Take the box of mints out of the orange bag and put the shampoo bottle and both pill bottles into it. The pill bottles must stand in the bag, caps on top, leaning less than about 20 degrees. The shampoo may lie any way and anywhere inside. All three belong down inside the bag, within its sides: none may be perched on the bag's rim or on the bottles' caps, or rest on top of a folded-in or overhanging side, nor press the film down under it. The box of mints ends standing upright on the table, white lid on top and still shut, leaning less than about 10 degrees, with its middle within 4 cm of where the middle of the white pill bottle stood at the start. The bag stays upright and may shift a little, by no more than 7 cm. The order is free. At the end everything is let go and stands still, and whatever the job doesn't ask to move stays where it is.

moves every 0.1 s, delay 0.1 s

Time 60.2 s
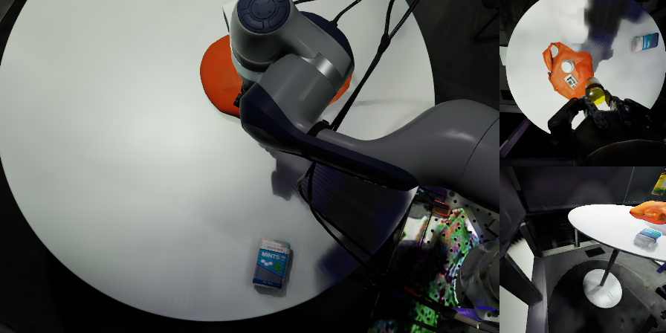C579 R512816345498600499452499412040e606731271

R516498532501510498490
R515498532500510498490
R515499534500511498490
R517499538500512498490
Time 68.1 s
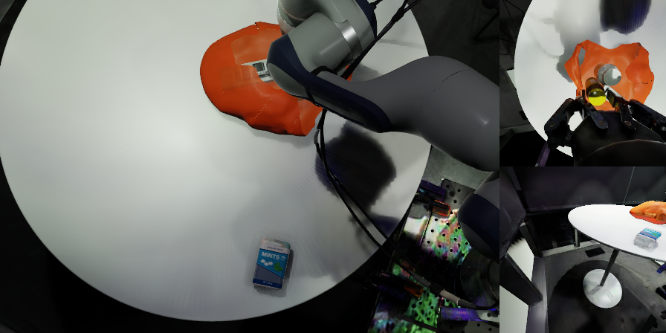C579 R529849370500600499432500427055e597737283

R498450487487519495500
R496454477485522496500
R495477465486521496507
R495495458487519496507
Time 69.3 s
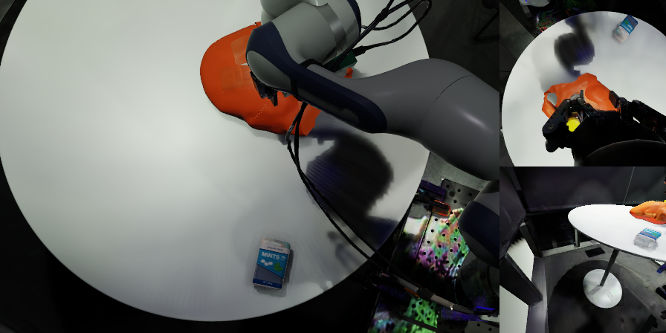C579 R524840343505594466408490461064e597737281

R500509449490515497505
R502507457493513498500
R501507456493513497504
R501507454492515497500
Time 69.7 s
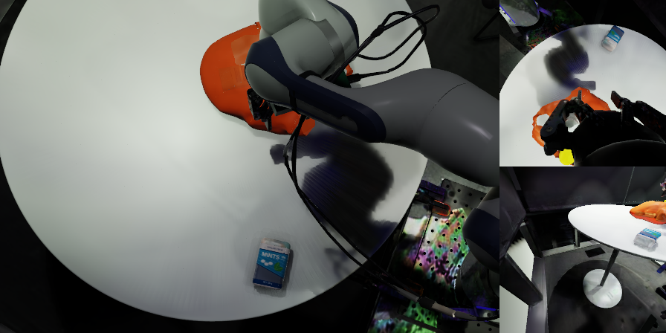C579 R523843331503590457405490472071e598736279

R500509450491516497500
R501507459493514498500
R501508458493514498500
R500509456493515498500
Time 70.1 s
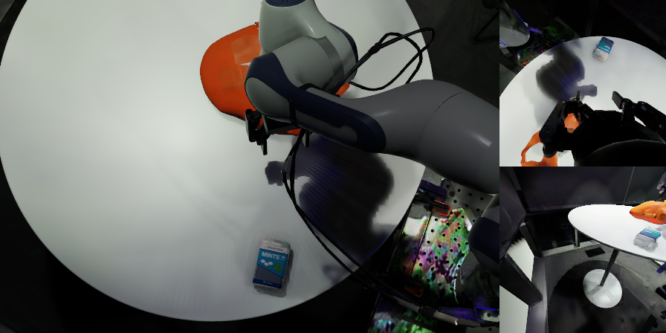C579 R522845317501585447402491485076e598735277

R499511452493516497500
R500509461495514498500
R500510460495514497508
R500510458494515497508
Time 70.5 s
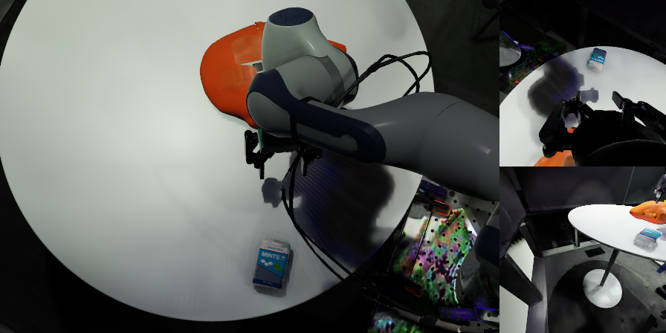C579 R520848305497580440400493496078e599734275

R499511455493517497506
R500510462495515497500
R502509467496514497504
R502507471497512498500
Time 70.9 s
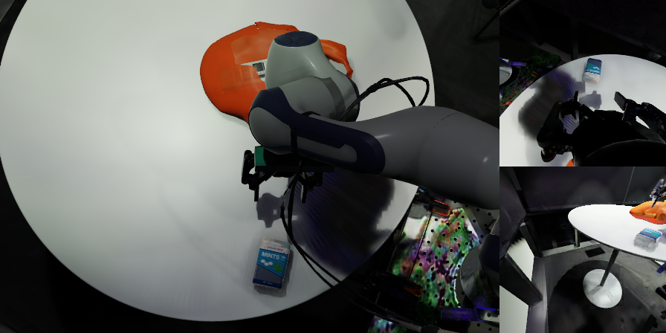C579 R518851294493576435400496506084e600733274

R502505475497512498500
R502505478498511498500
R502504482498510498500
R502504485499509498500
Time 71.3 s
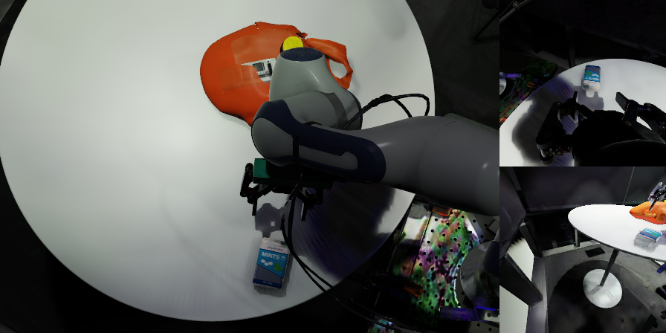C579 R518852286489572431401498513088e601733272

R502504487500508498500
R502504488500508498500
R502503488500508498500
R502503489500508498500
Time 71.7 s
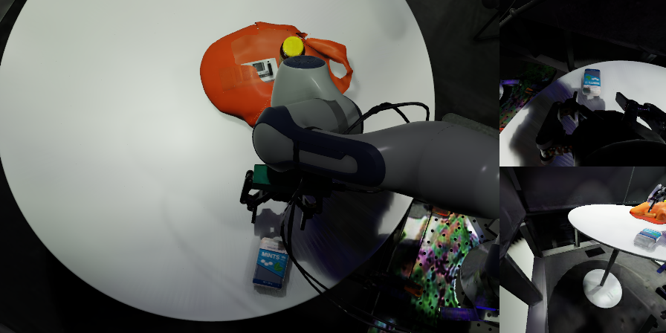C579 R517853283488570430401499516088e601733272

R503503492501507499500
R503502495501506499500
R503501497502505499500
R503501498502505499500
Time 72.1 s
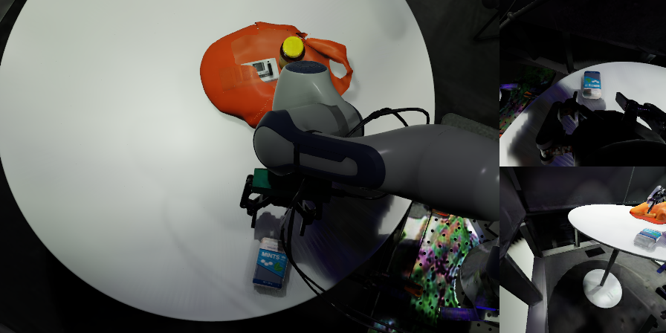C579 R517854281487569429402500518088e601732271

R503501498502505499500
R503501498502505499500
R503501498501504499500
R503500498
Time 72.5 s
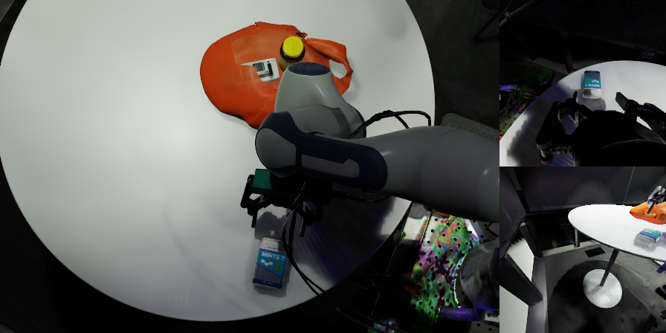C579 R517854281485570430402500521088e602732271

hold
hold
hold
hold
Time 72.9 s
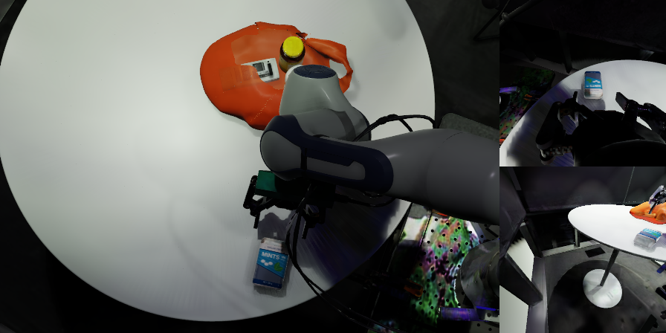C579 R518854280484571431403500523088e603731270

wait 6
R497511490
R495522480
R494532471
R497528477
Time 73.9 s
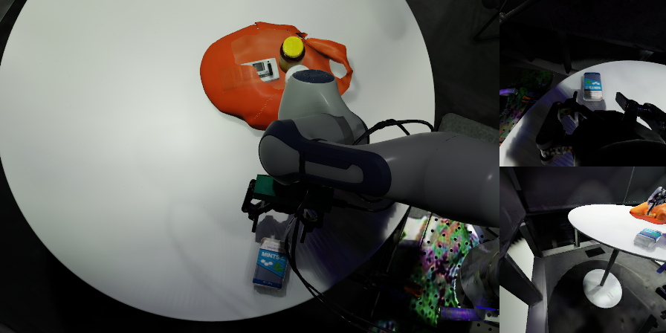C579 R517856277484570431403501524088e602732270

R497530477
R497529479
R497525483501499502492
R498522486501498502492
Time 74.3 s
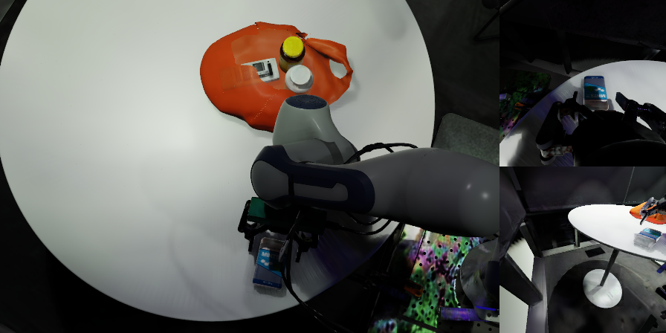C579 R515864269484571431403502524087e598733269

R499515492501498502495
R500510497
R501506500
R501504501
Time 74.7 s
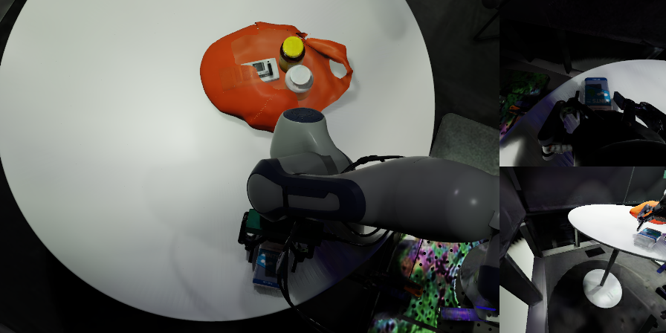C579 R514867266485571431403502524081e596734269

R501504501500498502460
R501504501500498502460
R501504501500498502460
R501504501500499502460
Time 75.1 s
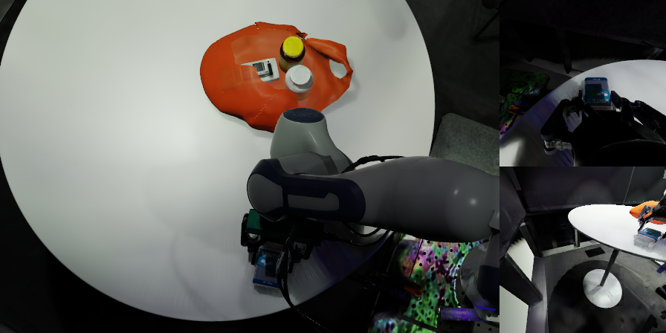C579 R514868266485571431403501523060e596734269

R501503502500499501460
R501503502500500501460
R502503502500500500460
R502503502
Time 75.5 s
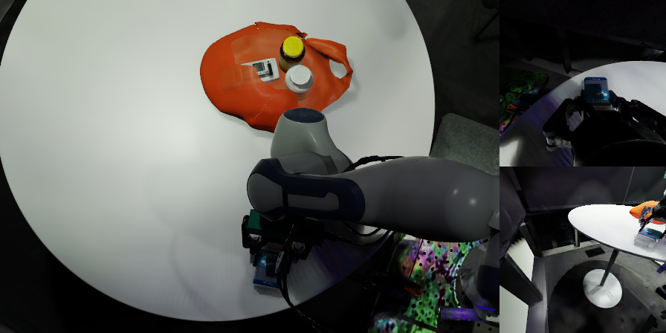C579 R514868266484571431403500523059e596734269

R502503502
R502503502
R502503502
R502491504504500499490
R503479506508500498490
R503467508512500497490
R504456507514500496490
R504458502511501497490
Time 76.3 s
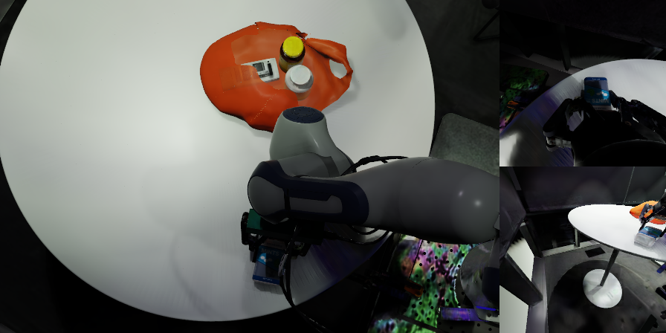C579 R514866268485575435402499522059e598733268

R505467499507501498490
R508478498504501498490
R509487499503501497490
R507491500502501496490
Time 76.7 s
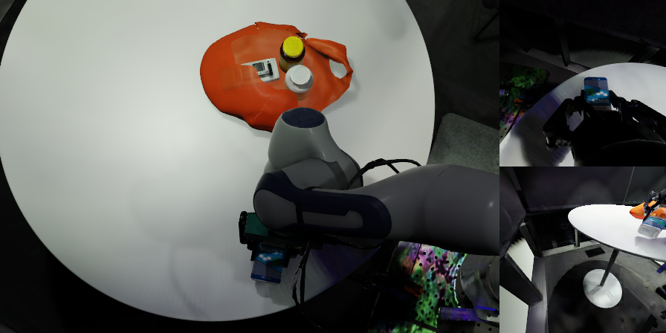C579 R514859269485578440402498521059e604730264

R506491500502501497490
R503490499502501498490
R502490498
R502493498
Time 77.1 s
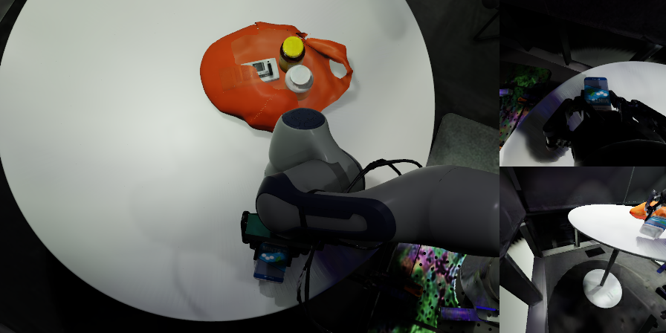C579 R515857269487580441402499522059e606730264

R502497499
hold
R501502501
R499503501
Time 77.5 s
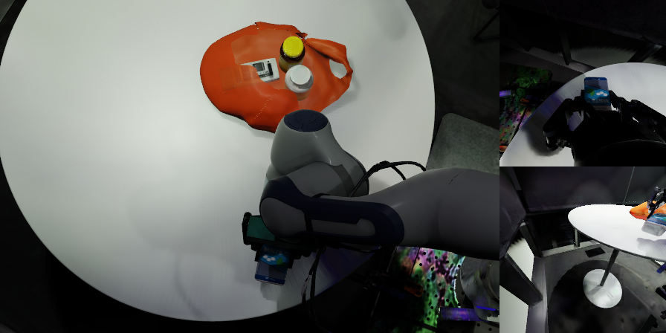C579 R515856268486580442403500522059e608729263

R499502501
R498502501
R498502500
R498502500
R498502500
R498502500
R498501501
R498501501
R498500501
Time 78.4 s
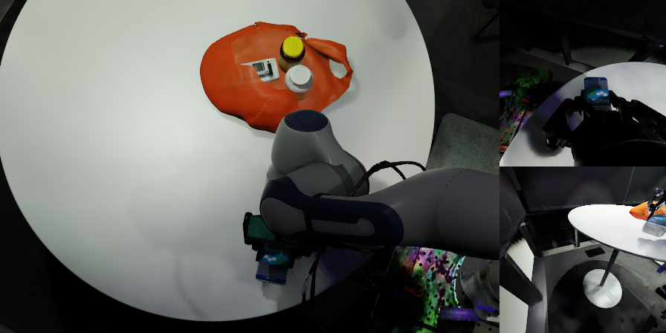C579 R516856268487580442403500522059e608729263

R497500501
R498500501
R499497502507500499490
R500494504515500497490
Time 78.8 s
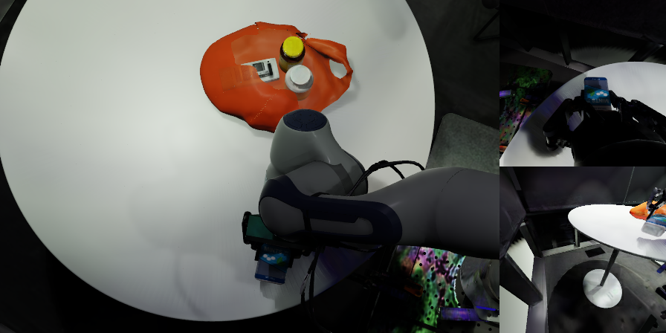C579 R515857269487581442402500522059e608729263

R501493507522501495490
R502490507525502495490
R503489508526502496490
R506491510526502497490
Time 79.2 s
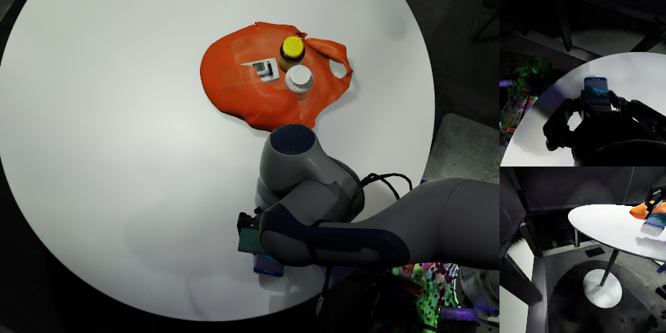C579 R514857272493591459402502520059e609729261

R509495512526503497490
R510497513526503497490
R510499514526503497490
R510499514526502497490
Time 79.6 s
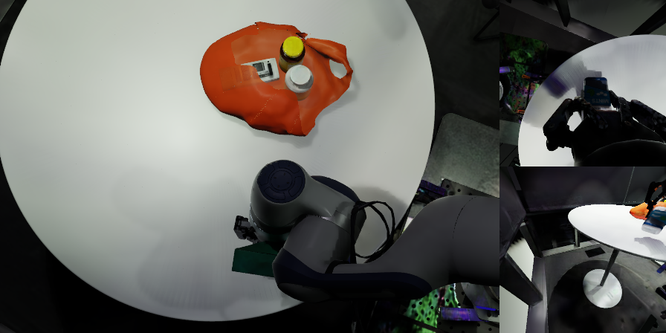C579 R515856277499599485402502520059e612728259

R509499514526502497490
R509499514526502498490
R508500514526502498490
R507501514525502498490
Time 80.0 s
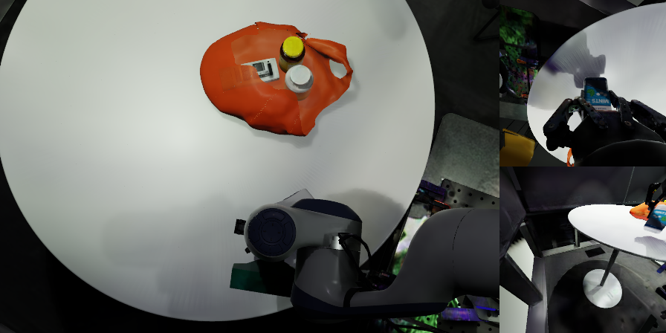C579 R516857283505599512402502521059e612728257

R507502515525502497490
R507503516525502496490
R506503516525501495490
R503503515525501495490
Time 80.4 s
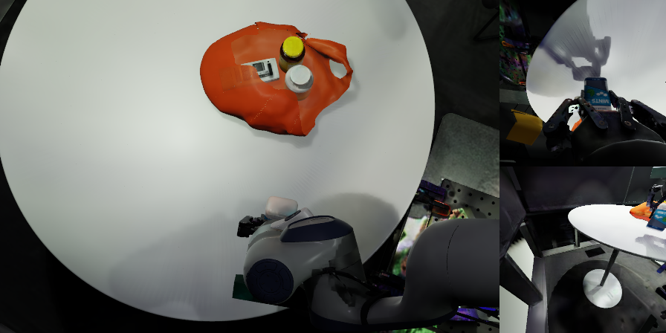C579 R519857289509591541402500522059e609728256

R501505514525501495490
R500507513524501496490
R499507508518501497490
R498509503512501498490
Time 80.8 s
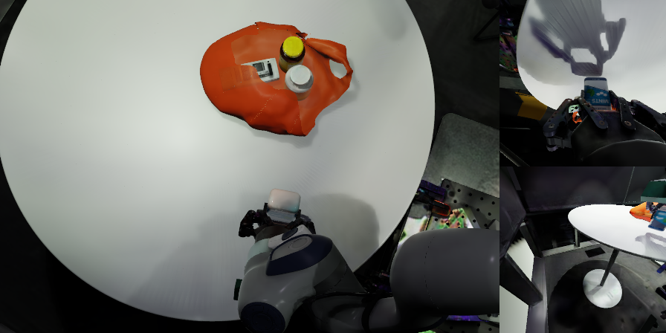C579 R520859294514578561402501522059e603730256

R498509501508501499490
R498508500506500499490
R499508500505500500490
R500508499505500500490
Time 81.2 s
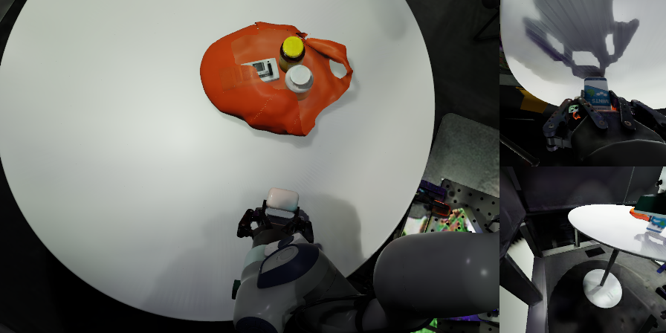C579 R520861296516574565403501523060e598732257

R501508498505500499490
R501507497504500499490
R500504496
R500502496
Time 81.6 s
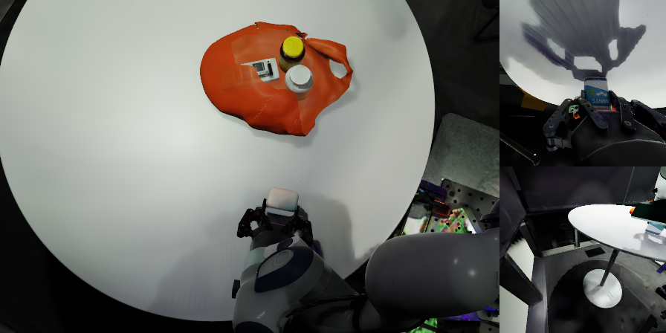C579 R520864296516572568403501523060e596733257

R501502496
R501502496
R501502496
R501502496
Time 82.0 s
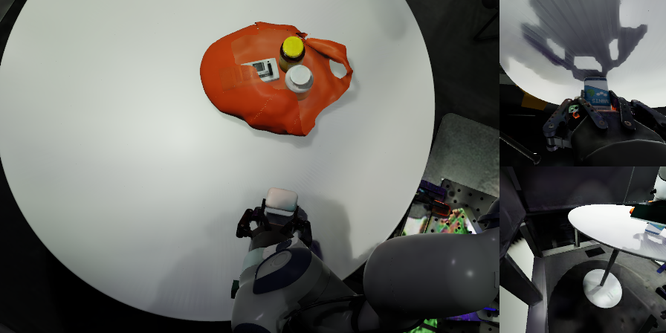C579 R520864296516571569403500523060e595734257

R501502496
R501502497
R501502499
R501502500
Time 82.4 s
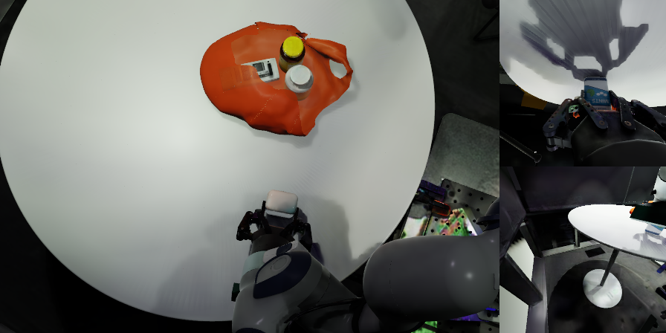C579 R520864295516570569403500523060e595734257

R501502500
R501502500
R501502500
R501502500
R501502500
R501502500
R501502500
R501502500
R501502500499500500529
R501502500499500500529
